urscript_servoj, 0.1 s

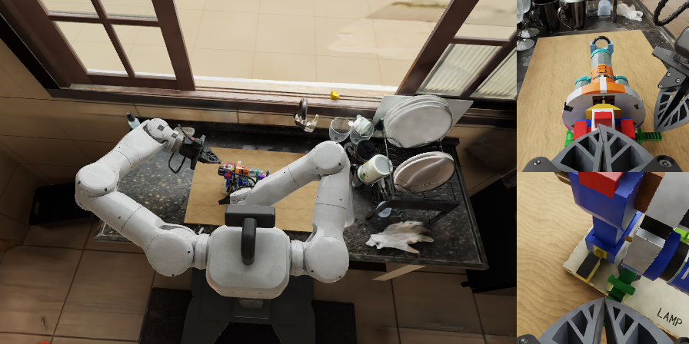R joints 13 -81 -27 -125 146 -15 -67, 304 87 84, 52 23 -82, 40 -92 -1, 0. L joints -29 -32 50 -87 -75 -16 -69, 400 157 192, -11 -85 -52, -99 13 -2, 0. Camera -178 -25 1209, 47 2 -88, 6 -100 1
servoj([0.2237, -1.4147, -0.4719, -2.1843, 2.5445, -0.2665, -1.1700]) # right
rq_move(255) # right
servoj([-0.5058, -0.5525, 0.8780, -1.5108, -1.3098, -0.2771, -1.1962]) # left
rq_move(255) # left

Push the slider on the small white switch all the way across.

servoj([-0.4978, -0.5544, 0.8806, -1.5086, -1.3116, -0.2766, -1.1887]) # left
